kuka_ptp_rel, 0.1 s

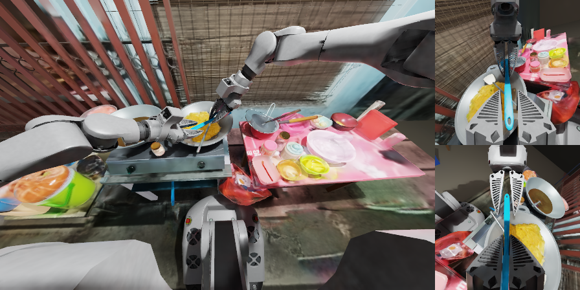R joints 47 -41 -106 -91 33 3 57, 519 39 211, -6 56 -83, 77 55 32, 15. L joints 90 81 -28 -144 -52 33 -9, 465 111 211, 60 -56 -57, -79 -51 -32, 43. Base. Head 0 54. Camera 55 23 619, 60 -1 -80, -3 -100 -1

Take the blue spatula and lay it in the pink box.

R: GRIP(9.3)
L: PTP_REL {A1 1.41, A2 -2.24, A3 -2.63, A4 -0.97, A5 1.29, A6 1.31, A7 -2.09}
L: GRIP(44.1)
